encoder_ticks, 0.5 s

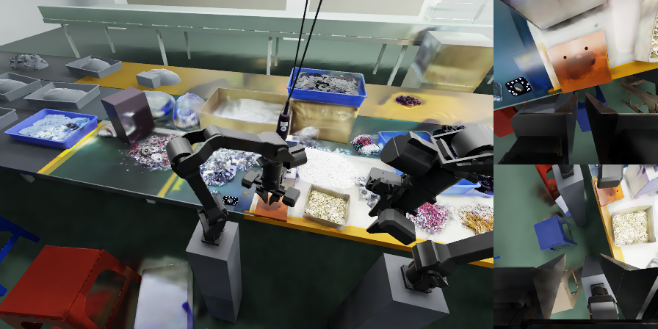R joints 87 61 77 -85 -5 15, -7 -110 248, -7 37 -93, 95 -25 -17, 53. L joints -52 78 51 -64 0 -36, 126 147 76, -1 1 -100, -28 -96 -1, 10. Camera -371 100 715, 71 17 -68, 23 -97 0
3043,2746,2925,1086,1992,2217,53,1458,2932,2626,1323,2050,1642,10

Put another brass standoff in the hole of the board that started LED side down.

3043,2746,2925,1086,1992,2217,52,1363,3261,2961,1312,2047,1966,11
